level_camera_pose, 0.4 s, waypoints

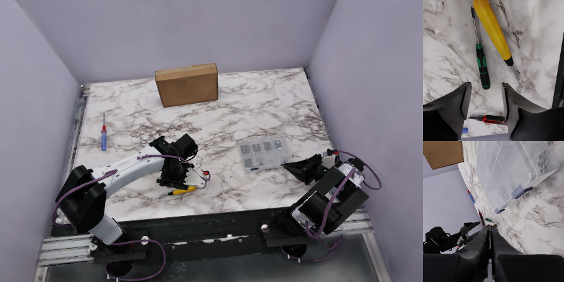R 276 848 358, -58 45 67, 26 89 -37, 0. L -161 874 315, 9 99 -4, -20 -2 -98, 40. Camera 949, -1 88 48, 100 2 0
R569712340442545567526589463000 L460719329509599496480498402040

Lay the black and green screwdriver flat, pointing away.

R574711340446546570526589462000 L452720332499600499488499401041
